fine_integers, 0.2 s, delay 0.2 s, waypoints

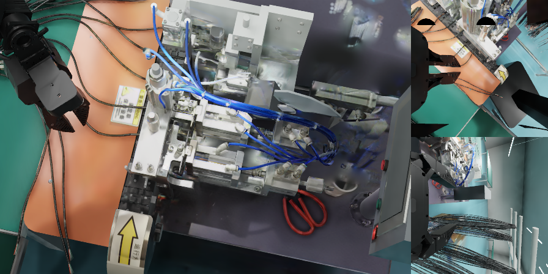R 271 -235 224, 96 13 -25, 13 -99 0, 108. L 365 387 60, -8 -25 -96, -86 50 -6, 15. Camera 164 41 1114, 25 13 -96, 46 -89 0
27087,-23511,22368,-24164,-1655,-18727,10780,36487,38713,6042,14487,-25497,2657,1542

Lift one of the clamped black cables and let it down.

27087,-23511,22368,-24164,-1655,-18727,10780,39855,37637,6042,20045,-21837,3466,2062
